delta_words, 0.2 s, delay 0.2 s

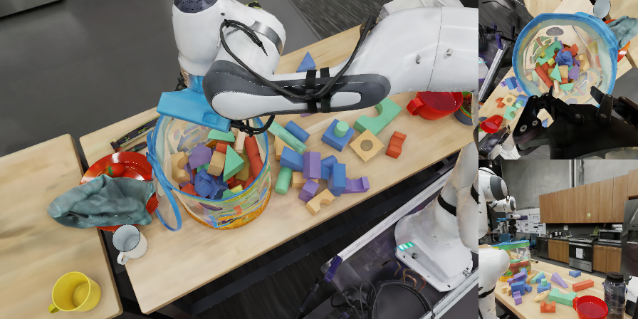R -64 702 448, 0 100 0, -95 0 32, 88. Camera 1030, 0 89 45, 100 0 0

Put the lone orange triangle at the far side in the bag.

R right 2 up 36 away 3 ccw 1 close 1
